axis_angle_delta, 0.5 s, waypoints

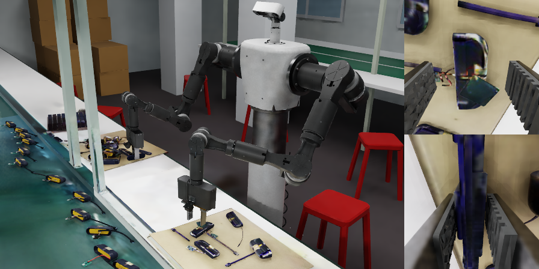R 474 -444 22, 0 0 -100, -11 -99 0, 20. L 596 287 66, 1 -1 -100, 28 -96 1, 53. Camera 1337 1414 872, -53 -78 -34, -83 56 0

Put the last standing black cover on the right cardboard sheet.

right position: 0.0 -0.1 2.2; rotation: -0.12 -0.61 0.78 0.6; gripper: 3.1
left position: 0.0 0.1 -0.1; rotation: 0.72 0.48 0.51 0.7; gripper: 5.2
